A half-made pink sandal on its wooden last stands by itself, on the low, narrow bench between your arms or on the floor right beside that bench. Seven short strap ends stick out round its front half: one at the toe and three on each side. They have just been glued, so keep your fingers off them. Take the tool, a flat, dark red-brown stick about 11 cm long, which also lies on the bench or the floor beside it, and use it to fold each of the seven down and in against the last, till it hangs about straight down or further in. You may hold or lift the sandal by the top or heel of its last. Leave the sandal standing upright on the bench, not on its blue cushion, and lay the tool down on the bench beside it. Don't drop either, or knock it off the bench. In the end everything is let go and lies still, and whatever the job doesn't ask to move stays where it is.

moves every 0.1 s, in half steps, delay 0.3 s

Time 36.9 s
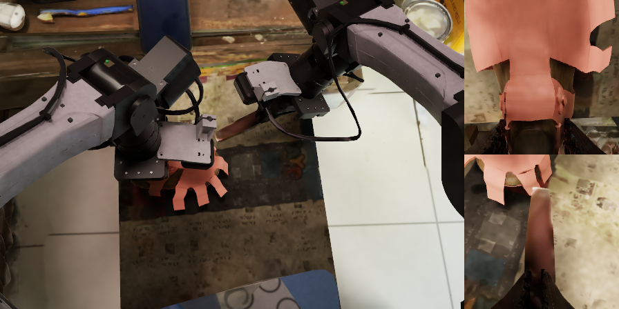C571 R505703331442578476461499592009 L465698311499600499502499400039

R501506496
R501506496
hold
hold
hold
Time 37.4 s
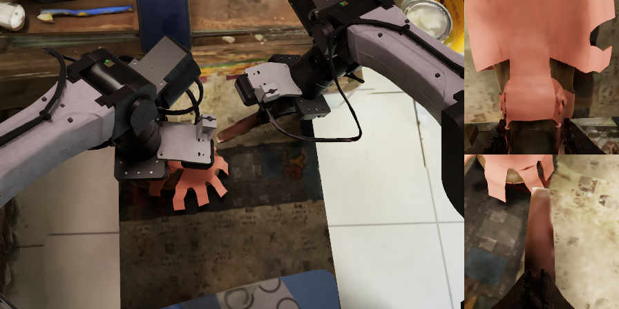C571 R505703331442578475460500592009 L465698311499600499502499400039

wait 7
R497510497 L497500503500506500490
R495516496 L494500506500512500490
R490518491500496500491 L497500503500510500490
R484514491 L500500500500504500490
R475508486504492501491 L503500497500496500490
R464504481505490504491 L506500494500492500490
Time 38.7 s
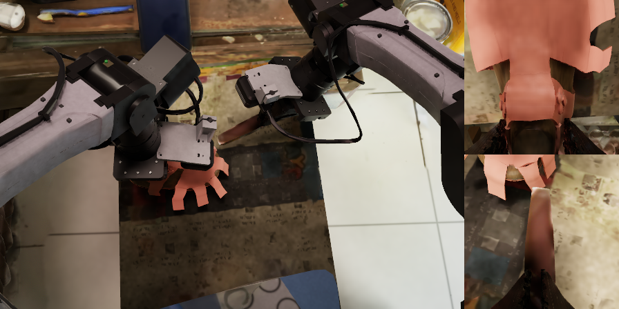C571 R506705330443578474460502592009 L465697312500600499498499400039

R462502480505488504491 L508500494500490500490
R467502484505490504491 L509500492498488501490
R475500494505494504491 L508502494500490500490
R480498498505496504491 L506502495500492500490
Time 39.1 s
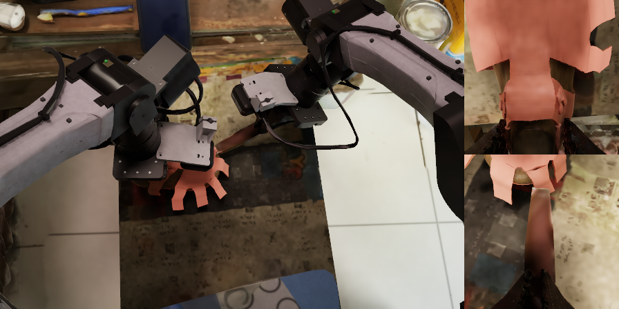C571 R503706326445578471457503590009 L465697311499600499498499400039

R484498504505498504491 L501504496498494501490
R486498506505498504491 L499504496
R506498527505506504491 L488504505498510501490
R528498546505514504491 L476504516498524501490
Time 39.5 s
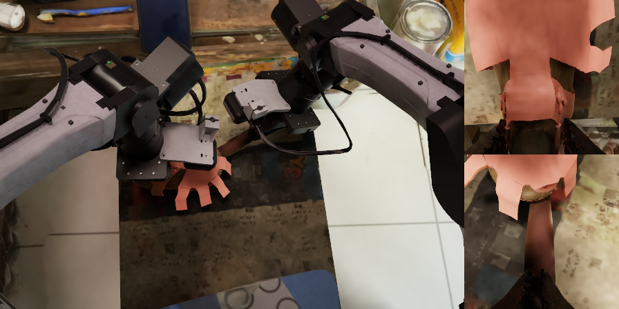C571 R502706325446578470455503589009 L466697311500600499501499400039

R526496545505514504491 L477504514498538501490
R519496539505510504491 L482504511498546501490
R497496516505502504491 L499504496498548501490
R481496501505496504491 L513504485498548501490
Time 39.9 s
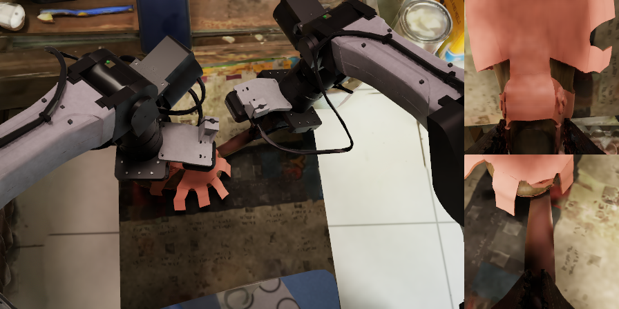C571 R504706327445578472458503591009 L464697312500600499494499400039

R465496485505490504491 L507504490498542501490
R456496474505486504491 L499504498498536501490
R450496466505484504491 L491504503498522501490
R453496469505486504491 L491504503498512501490
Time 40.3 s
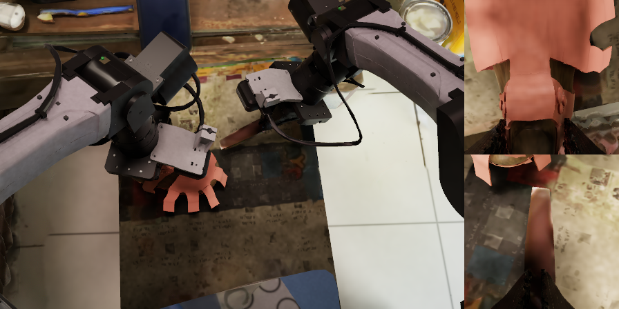C571 R505706328444578472459503591009 L465697312500600499474499403039

R463496478505488504491 L491504502
R474496490505494506491 L494504505
R480494498505496506491 L494504505
R483494501505498506491 L496504507
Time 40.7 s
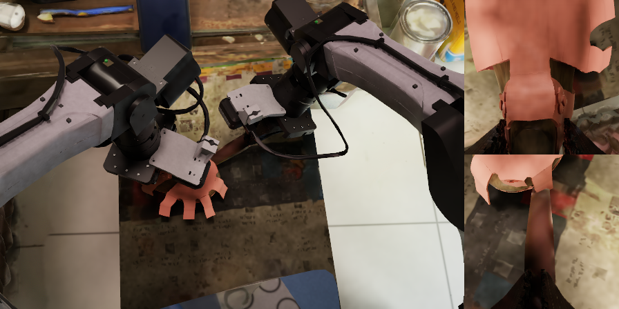C571 R499706322447579468452503588009 L465697311499600499466499406039

R483494501505498506491 L496504507
R489494509505500506491 L498504506
R495494515505502506491 L499504504500504500490
R501494519503504505491 L502504501
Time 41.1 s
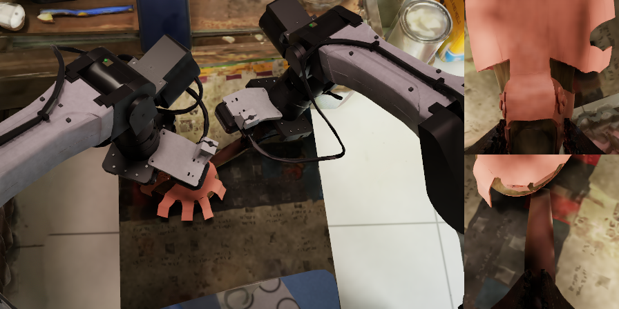C571 R499706322447579468452503587009 L464697312499600499465498406039

R506494523503506505491 L502504501500506500490
R507494525503506505491 L502504501500506500490
R509494526503508505491 L501504498500506500490
R510494528503508505491 L499504496498506501490
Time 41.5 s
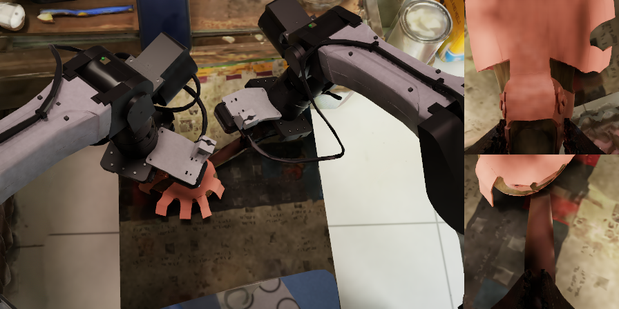C571 R499706322447579468452503587009 L464697312499600499464499407039

R507494525503506505491 L497504495498506501490
R502494520503506505491 L498504493
R500494515503504505491 L498504493
R498494514503502505491 L498504493
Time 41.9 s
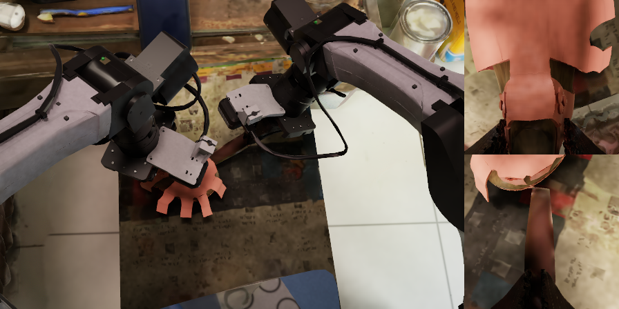C571 R501706324446579470454503589009 L464697313500600500461500408039

R498494514503502505491 L497504495
R498494514503502505491 L497504495
R498494512503502505491 L497504495
R497494510 L497504495
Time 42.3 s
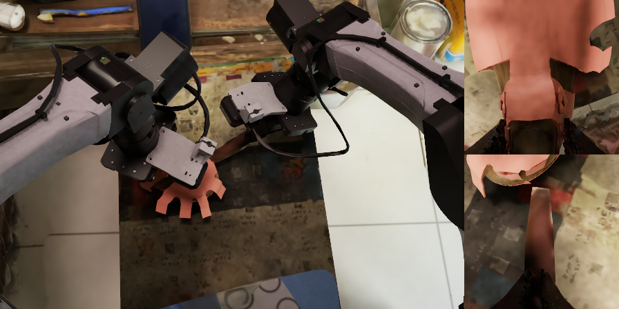C571 R501706324446579470454502589009 L464697313500600500460500408039

R496494507 L497504495
R495494503 L497504495
R496496501 L497504495
R498496501 L497504495
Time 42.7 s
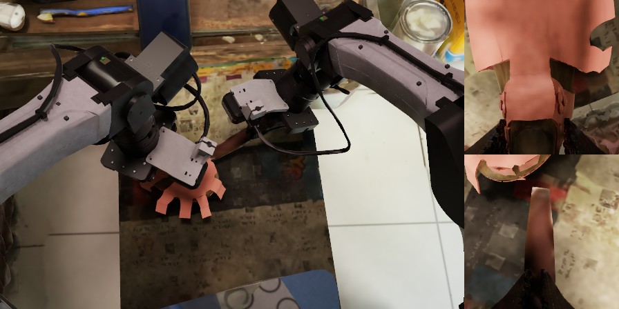C571 R501706326445579471455501589009 L464697313500600500460500408039

R498496501 L497502495
L497502495
L497504495
R518498522500508500492 L508502486498492501490
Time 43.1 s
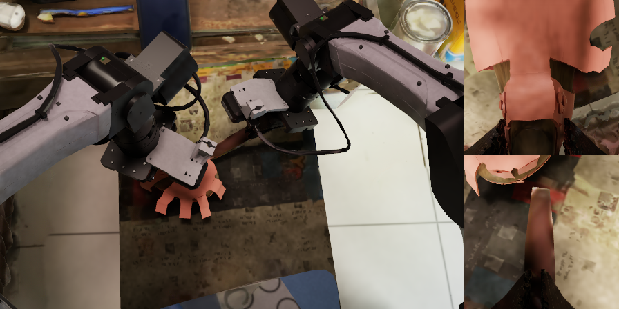C571 R501706326444578471455501589009 L464697313500600500460500408039

R540498541500516500491 L520502475498486501490
R542496542500516500491 L520502477498476501490
R532494533500512500491 L519502479498470501490
R514492515 L513502485498466501490
R504490507500502500491 L510502488500464500490
R505490504 L501502498500462500490
R508492502499502498491 L492502506500460500490
